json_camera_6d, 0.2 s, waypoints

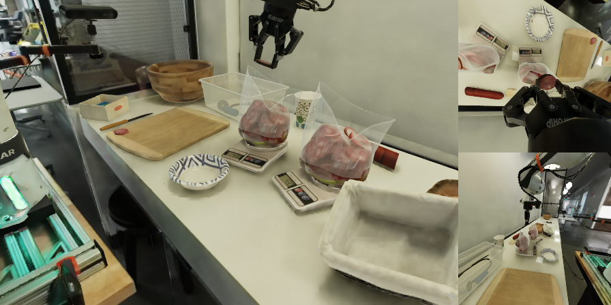R 93 -232 745, -19 79 59, -78 -48 40, 48. Camera 416, -3 -88 -47
{"arm": {"position": [0.093, -0.232, 0.745], "rotation": [-0.596, 0.382, -0.706, -0.781, -0.481, 0.399], "gripper": 0.048}}

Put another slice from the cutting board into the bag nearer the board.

{"arm": {"position": [0.127, -0.191, 0.791], "rotation": [-0.566, 0.398, -0.722, -0.801, -0.474, 0.367], "gripper": 0.008}}
